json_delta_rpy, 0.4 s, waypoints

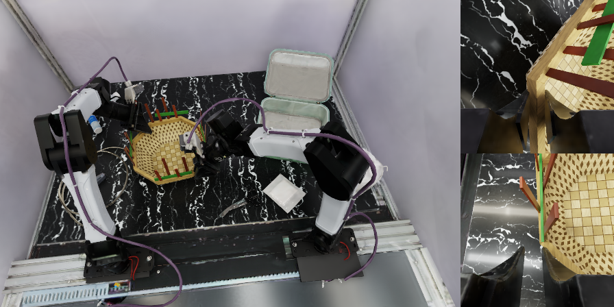R 227 65 106, -12 83 -54, 99 12 -5, 21. L 439 240 75, 20 -70 -69, -50 -67 54, 17. Camera -179 -18 848, 53 -3 -85, -9 -100 -1

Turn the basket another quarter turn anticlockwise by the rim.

{"right": {"position": {"x": 2.6, "y": -57.4, "z": 43.1}, "rotation": {"roll": -1.4, "pitch": -1.9, "yaw": -15.9}, "grip": 0.26}, "left": {"position": {"x": -1.0, "y": -1.3, "z": 9.1}, "rotation": {"roll": -1.1, "pitch": 0.1, "yaw": 0.1}, "grip": 0.00}}
